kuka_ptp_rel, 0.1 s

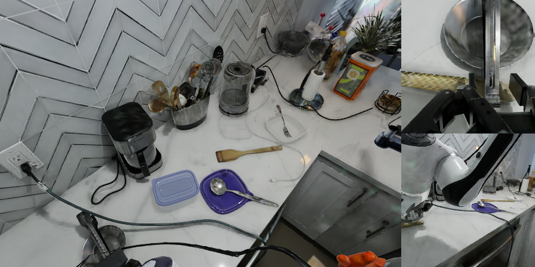R joints 45 0 -11 -139 -74 162 -83, 486 325 47, 63 6 -77, 8 -100 -1, 46. Camera 245 192 782, 53 -39 -75, -60 -80 0

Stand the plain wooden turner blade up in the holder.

PTP_REL {A1 0.43, A2 -2.11, A3 -0.05, A4 -0.55, A5 2.99, A6 -1.75, A7 -2.63}
GRIP(46.2)
